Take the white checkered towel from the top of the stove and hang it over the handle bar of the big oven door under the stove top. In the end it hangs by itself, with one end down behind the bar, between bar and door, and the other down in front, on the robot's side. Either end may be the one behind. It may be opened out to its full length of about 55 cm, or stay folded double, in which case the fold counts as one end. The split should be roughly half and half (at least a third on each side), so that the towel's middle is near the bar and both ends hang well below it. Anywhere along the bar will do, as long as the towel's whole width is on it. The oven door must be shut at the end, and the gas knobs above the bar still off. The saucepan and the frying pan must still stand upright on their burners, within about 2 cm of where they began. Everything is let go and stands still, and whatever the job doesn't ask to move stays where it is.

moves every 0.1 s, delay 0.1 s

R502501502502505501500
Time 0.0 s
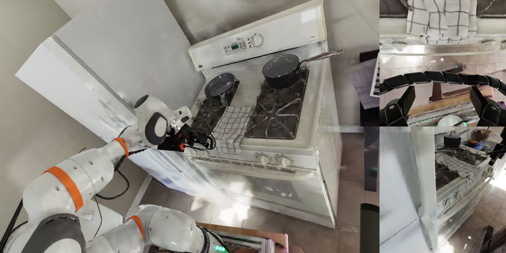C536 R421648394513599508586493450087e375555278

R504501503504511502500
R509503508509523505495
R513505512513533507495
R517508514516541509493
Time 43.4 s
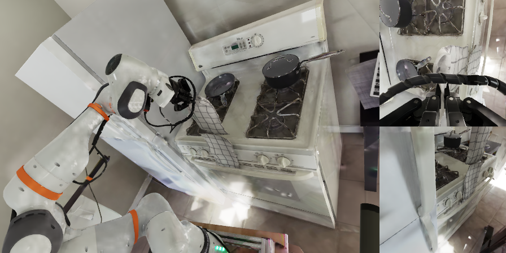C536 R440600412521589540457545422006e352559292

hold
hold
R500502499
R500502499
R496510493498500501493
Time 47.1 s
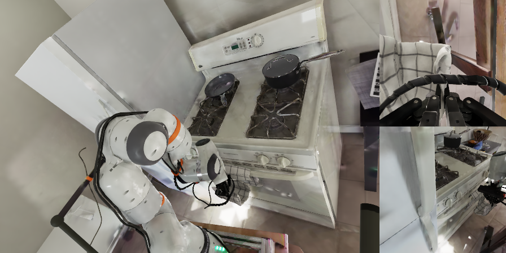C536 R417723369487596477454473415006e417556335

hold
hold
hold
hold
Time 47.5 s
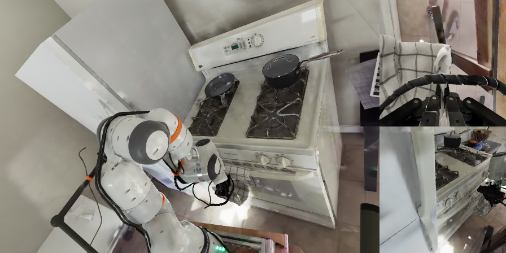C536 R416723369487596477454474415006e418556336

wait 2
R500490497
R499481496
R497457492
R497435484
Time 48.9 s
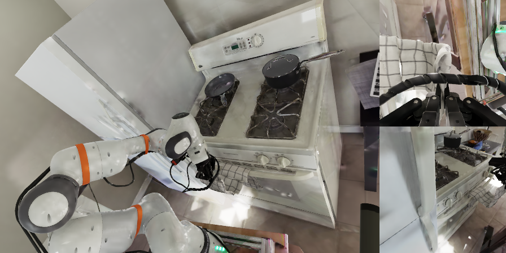C536 R417674369487597477452474416006e360553302

R511413526518498491493
R514421533518498492493
R518430544517497493493
R522438551515497495493
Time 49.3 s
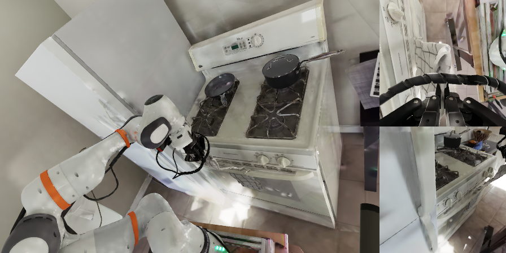C536 R423648378500600496450497413006e347562290

R525450555513497496493
R529459558512498497493
R524473550509498499493
R518483541507498500493
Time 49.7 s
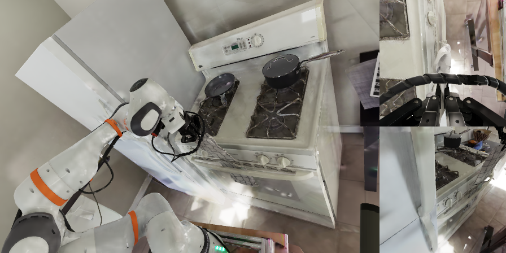C536 R430632392509599510451513414006e348561292

R509492528504498501493
R503497518502498501493
R499499512
R497500508
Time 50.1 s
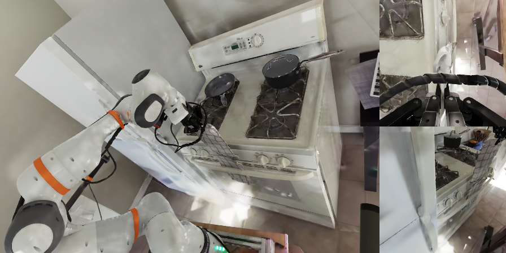C536 R434629399509599514452517414006e352558296

R497500507
R497500506
R498500506
R499500504
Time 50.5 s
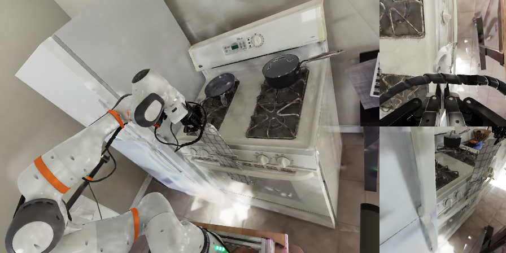C536 R434629400509599515452517414006e352557297

hold
hold
hold
hold
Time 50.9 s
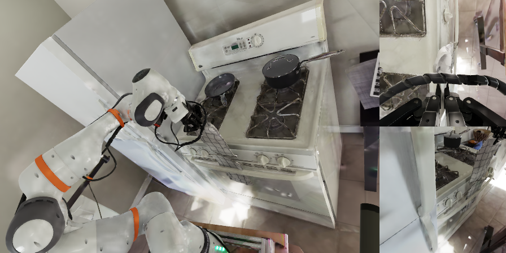C536 R434629401509598515453517414006e352557298

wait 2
R500509500
R500519501
R498540496
R495558490499500501493
R485562470495500503493
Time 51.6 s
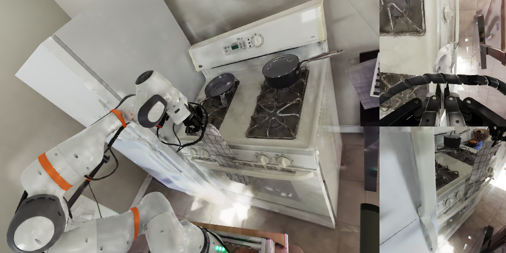C536 R434634401508599515453517414006e352557298

R476558454490500505493
R468544440486500506493
R462532432483500508493
R459526426479500509493
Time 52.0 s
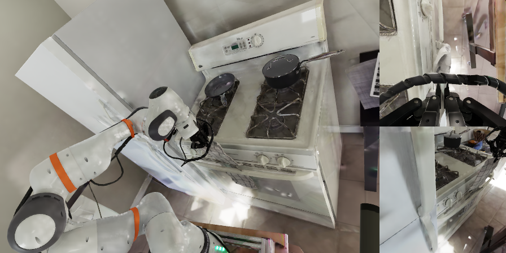C536 R428650391500600505452504413006e352557298

R461525423476499510493
R465534426475499510493
R468543430474500511493
R473556439476500510493
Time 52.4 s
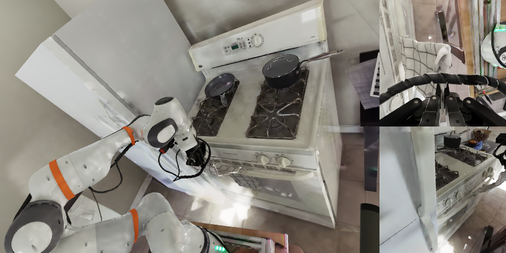C536 R417659372488598484454480414006e350559296

R476564446478500508493
R484572462484500505493
R493578476491500501493
R501581492496501499493
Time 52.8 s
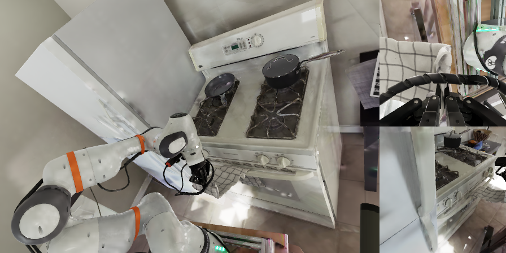C536 R410677360480592467457462418006e357555302

R504582502499502498493
R507581512502502498493
R508580518503502498493
R506577522505501499493
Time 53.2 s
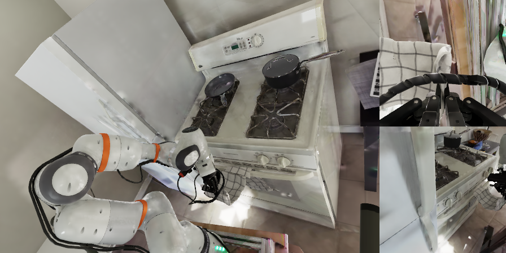C536 R414699361485594469456465417006e376549317

R502574526507502500493
R495560526508503502493
R492548522507504503493
R491532513504503503493
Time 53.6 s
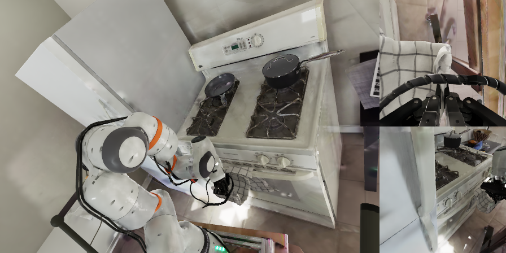C536 R418717367490596475455473415006e408552330

R492518507
R493508503
R496502501
R497500498499499497493
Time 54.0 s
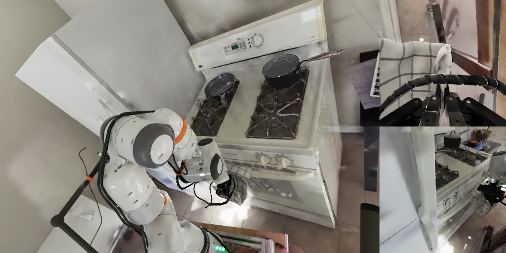C536 R417723370485596478454473416006e421557334

R498500496499499497493
R498500496
R499500496
R500499496
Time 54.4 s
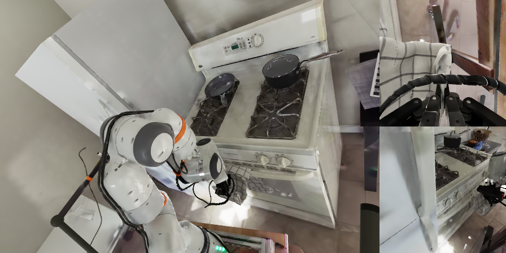C536 R416723370487596477454474415006e421557335

R500499496
R500499497
R501499497
R501498498
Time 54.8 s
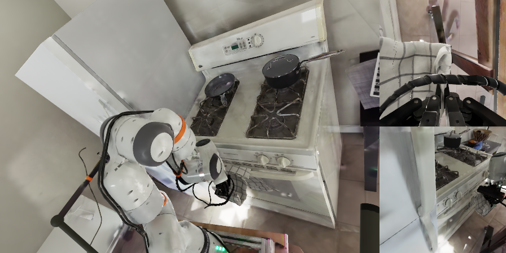C536 R416723370487596477454474415006e420557335

R501498499
hold
hold
hold
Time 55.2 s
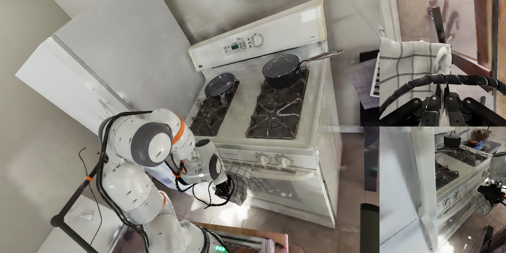C536 R417723369488597477454474415006e420556334

hold
hold
hold
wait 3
R499500501500500501540
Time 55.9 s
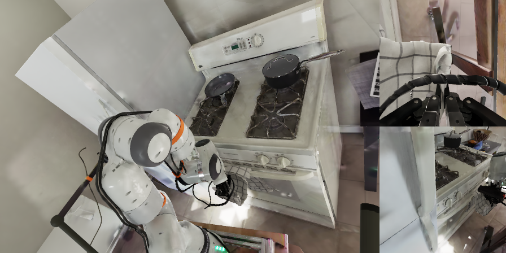C536 R417723369488597477454474415006e419556334

R499500501500500501540
R500500500500500501540
R500499500500500501540
R501490499500500501540
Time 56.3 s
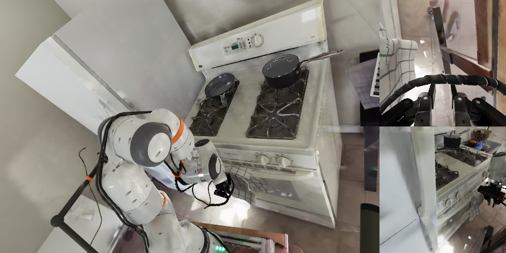C536 R416723369488597477454474415030e419556334

R501481499500500501540
R502457497499499500540
R505437493498498498535
R507423489497497496526e342477456
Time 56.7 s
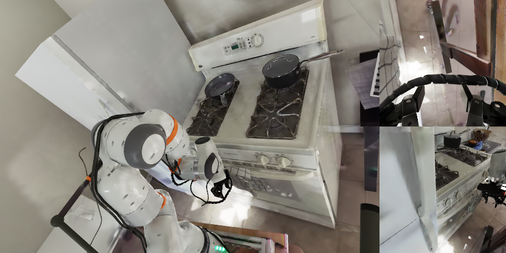C536 R414718372482596480452473416065e412554331

R509415487498496494517e333489445
R509423490499495493508e355499445
R513434497502495490500
R514454498502496491500
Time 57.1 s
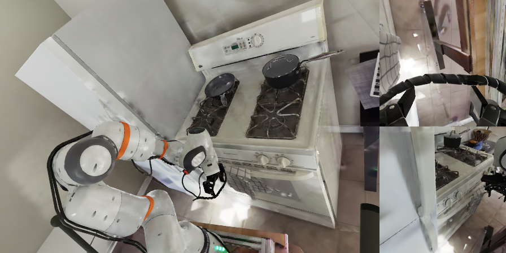C536 R414701369481595476453470417087e382549323

R506474495501498496500
R501488495
R498495496
R496497499500499503500
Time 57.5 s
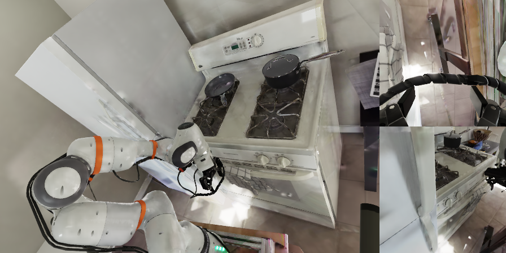C536 R417693369490597477452475416087e365551315

R495496500500499503500
R495497502500499503500
R496497502
R498498503
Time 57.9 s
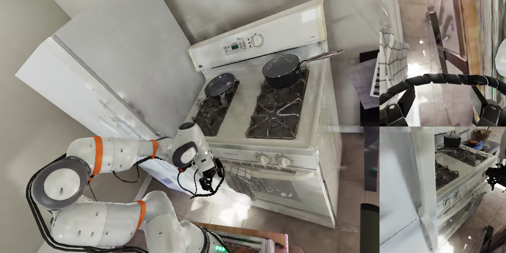C536 R416692368488597477453474416087e365551314

R499498503
R500498503
R500499502
hold
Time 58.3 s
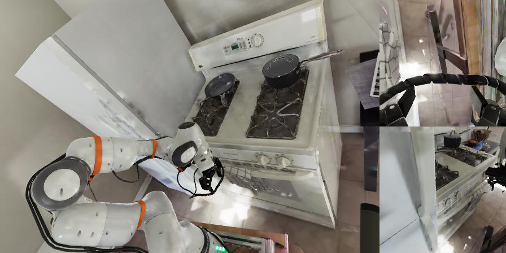C536 R416692368487596477454474415087e366551314

hold
hold
hold
hold
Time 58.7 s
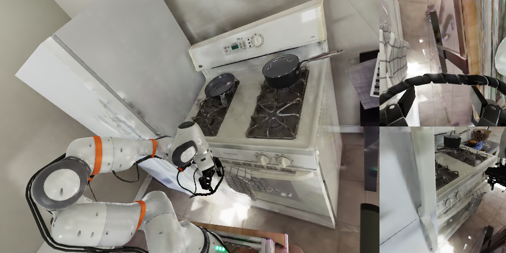C536 R416692369487597477454474415087e366551314

hold
hold
hold
hold
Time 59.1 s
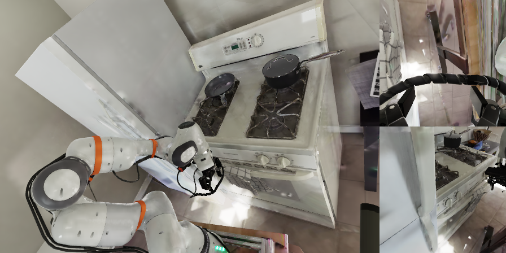C536 R416692369487597477454474415087e366551314

hold
hold
hold
hold
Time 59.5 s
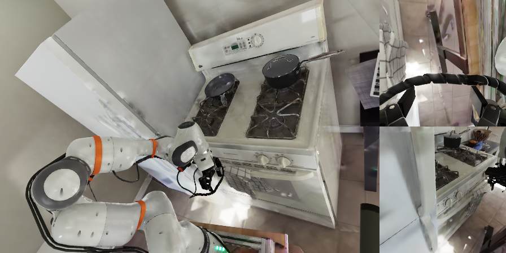C536 R416692369487596477454474415087e366551314

hold
hold
hold
hold
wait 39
done
